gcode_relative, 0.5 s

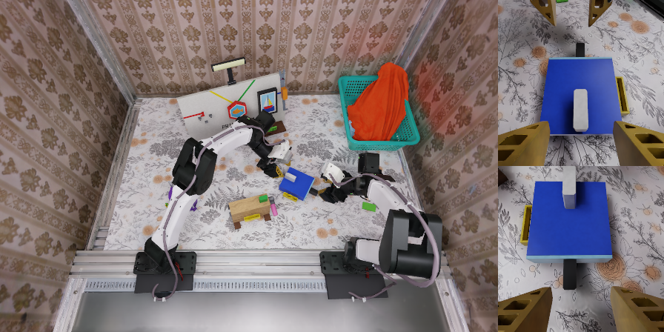R 250 -236 66, 36 56 -75, 87 -49 4, 45. L 313 -99 79, -39 -69 -61, -87 49 1, 48. Camera -165 4 949, 49 2 -87, 0 -100 -3

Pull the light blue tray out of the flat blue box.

T1 G91 G1 X1.8 Y0.1 Z0.3 A-0.3 B-0.2 C-0.1 S45.6
T2 G91 G1 X-0.4 Y0.0 Z-0.6 A0.0 B0.0 C0.0 S48.1
